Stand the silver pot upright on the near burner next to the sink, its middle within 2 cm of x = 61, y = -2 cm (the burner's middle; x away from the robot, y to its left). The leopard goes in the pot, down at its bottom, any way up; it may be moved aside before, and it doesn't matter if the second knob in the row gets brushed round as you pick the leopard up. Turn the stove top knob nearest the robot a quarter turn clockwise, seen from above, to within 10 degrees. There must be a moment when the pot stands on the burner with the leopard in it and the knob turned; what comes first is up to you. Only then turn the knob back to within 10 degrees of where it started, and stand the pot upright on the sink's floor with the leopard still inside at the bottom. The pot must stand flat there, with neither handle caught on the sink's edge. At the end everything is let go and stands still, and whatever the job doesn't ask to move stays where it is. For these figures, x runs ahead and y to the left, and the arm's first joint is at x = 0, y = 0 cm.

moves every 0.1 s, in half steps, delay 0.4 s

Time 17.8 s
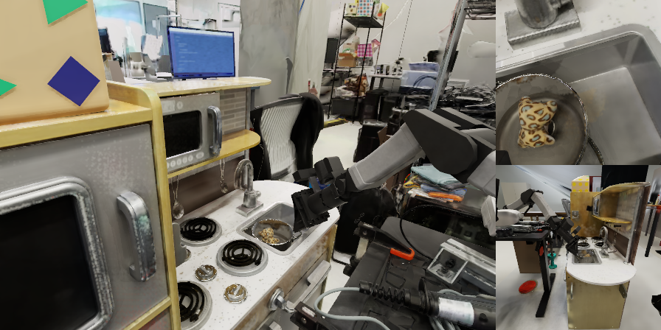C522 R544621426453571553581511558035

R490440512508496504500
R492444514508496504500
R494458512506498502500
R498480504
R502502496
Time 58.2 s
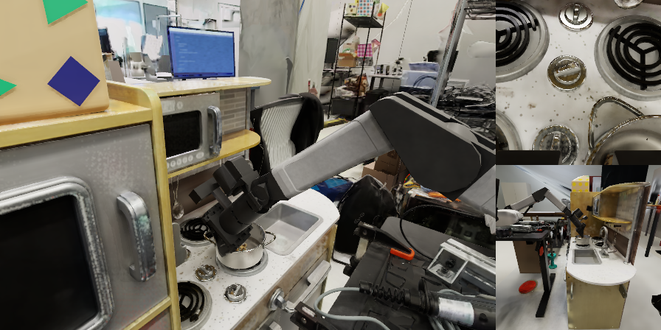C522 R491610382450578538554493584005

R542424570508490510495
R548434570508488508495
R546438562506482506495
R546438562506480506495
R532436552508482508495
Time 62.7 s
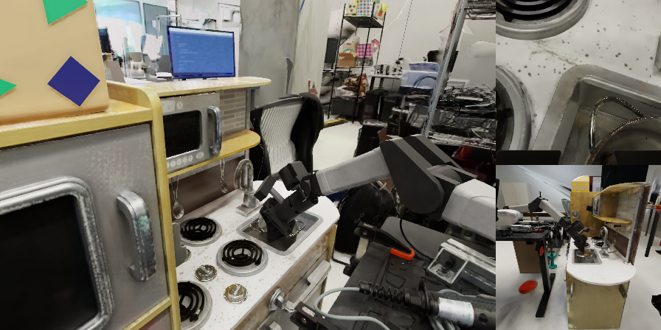C522 R521626419440575528536493593005

hold
R500506496
R502514496
R504520494
R504528492
R508536488
R510544482
R512546478494500496495
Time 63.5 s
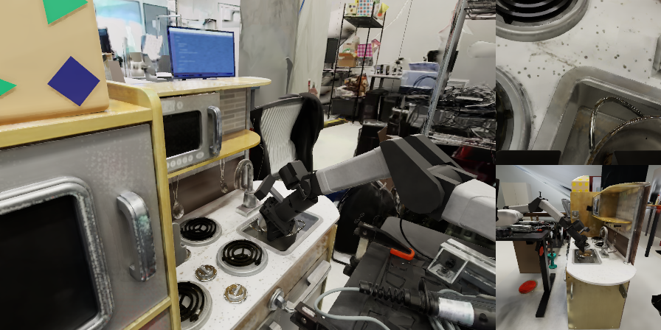C522 R521626419440575529536493593005

R516548474492500496495
R516550474492500496495
R516548474492500496495
R514542478492500496527
R514542478492500496527
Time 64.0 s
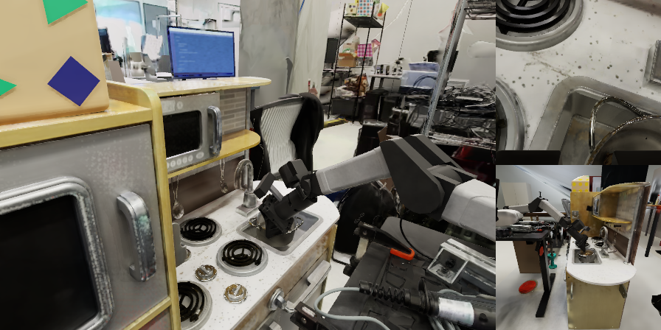C522 R520625421439573531536491593005

R514538478492500496523
R512534480492500496500
R508526486494500496500
R504512494
hold
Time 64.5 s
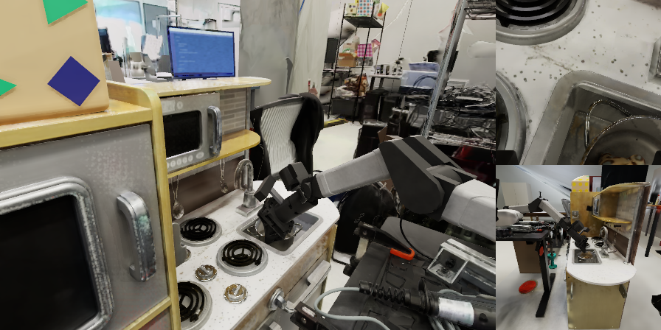C522 R521627419439574530536492593034

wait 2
R498488504
R494476506
R488458514
R482444522
R480424526508500506500
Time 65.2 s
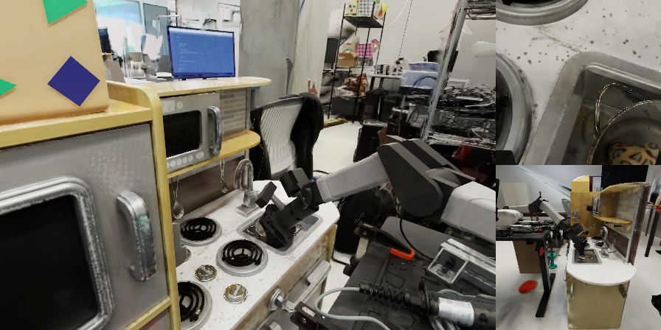C522 R523631417441576527535494593033

R480408526512500508500
R492394516510500506500
R500368514512500508500
R516354518516500510517
R534354520518502512517
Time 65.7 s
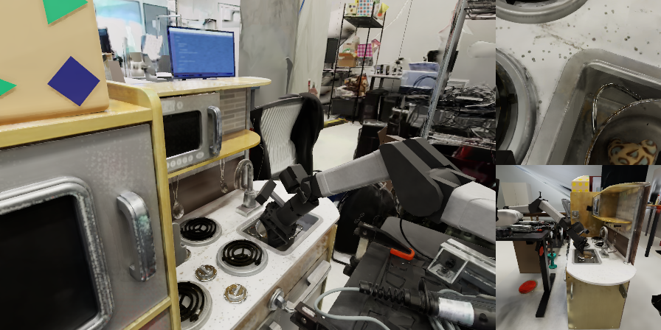C522 R523629416443579524535497594033

R528378522516500510508
R528398512514500510511
R526414506512498508512
R528418500510498506506
R514418516514498508500
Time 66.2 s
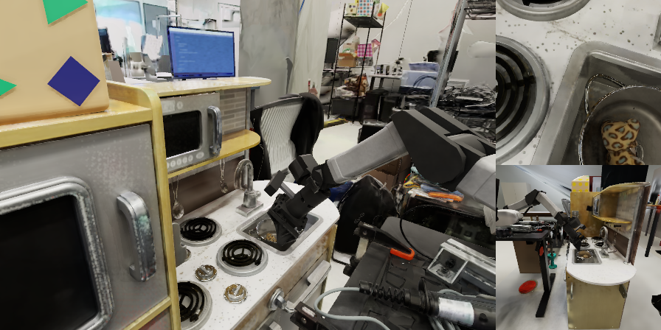C522 R531618413444579525536497593050

R510412524516498510508
R506412524516498510508
R508414520516500508505
R506416522516500508500
R504418522516500508500
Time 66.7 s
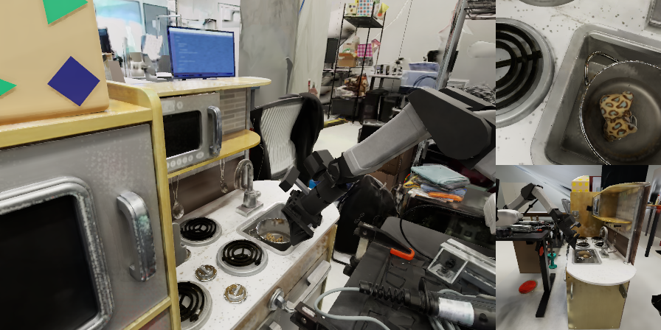C522 R538615409444579523536498593065

R502420522516500508500
R504422522514500508500
R504422522514500508500
R500426524514500508500
R496428526516500508500
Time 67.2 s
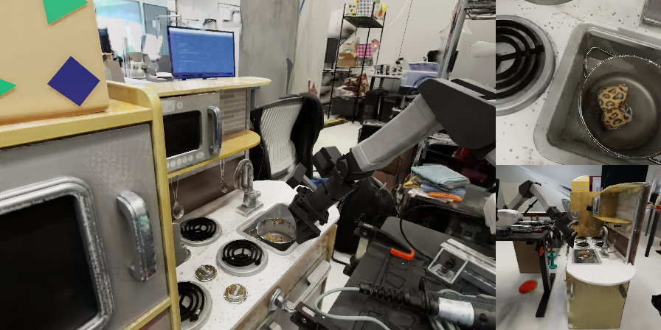C522 R542613407443579523536498593070

R492430526516500508500
R490430526514500508500
R490430526514500506500
R490430528514500506500
R490436524514500506500
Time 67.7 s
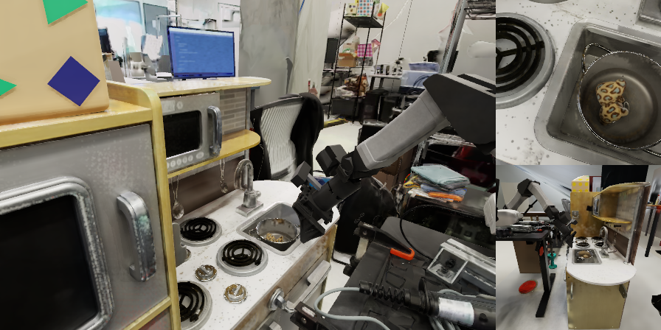C522 R543612407443579523536498593070

R494452518510500504500
R498476508
hold
R502510496
R502510496
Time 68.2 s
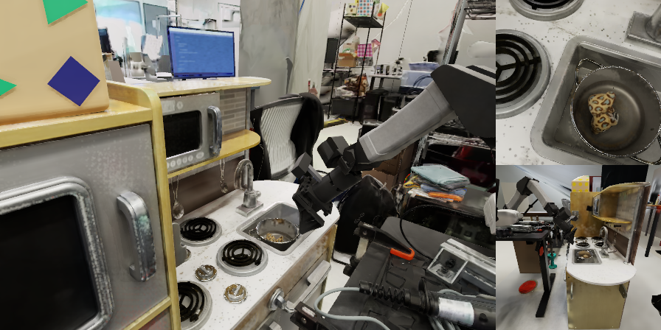C522 R542604410441576527536494593070

R502510496
R502510496
R502510496
R502510496
R502510496
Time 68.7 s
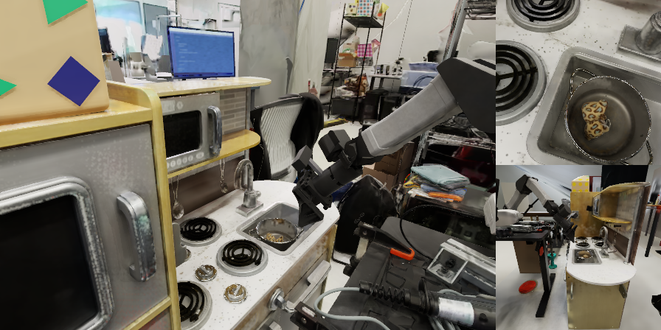C522 R542602411440575529536493593070

R502510496
R502510496
R502510496
R502510496
R502508496
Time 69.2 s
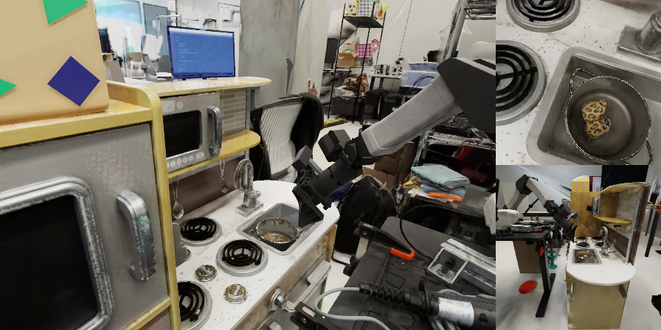C522 R542602411440575529536493593070

R502508496
R502508498
R500506498
R500506498
R500506498
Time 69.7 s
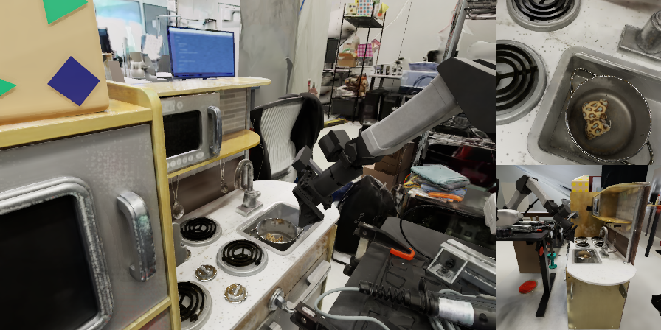C522 R542602411440575529536493593070

R500506498
R500506498
done
